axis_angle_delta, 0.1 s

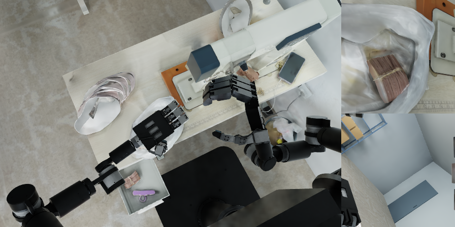R 294 -39 447, 26 92 -31, -96 20 -21, 80, tips -112 -54 138, -135 -143 137, -110 -163 136, -85 -182 129. L 389 71 121, 17 -6 -98, 73 -66 17, 109, tips -110 45 143, -155 168 131, -129 189 131, -102 207 124. Camera 164 165 1211, 26 -12 -96, -43 -90 0

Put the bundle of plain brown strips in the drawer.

right position: 0.2 0.1 -0.3; rotation: -0.14 0.86 -0.49 0.4; gripper: 7.9; thumb: 0.0 -0.1 0.0; index: -0.1 -0.1 0.0; middle: 0.0 0.0 0.0; ring: 0.0 0.0 0.0
left position: 0.7 0.7 -0.7; rotation: 0.73 -0.63 0.26 3.7; gripper: 10.8; thumb: 0.0 0.1 0.0; index: -0.1 0.1 0.0; middle: -0.1 0.1 0.0; ring: -0.1 0.1 0.0
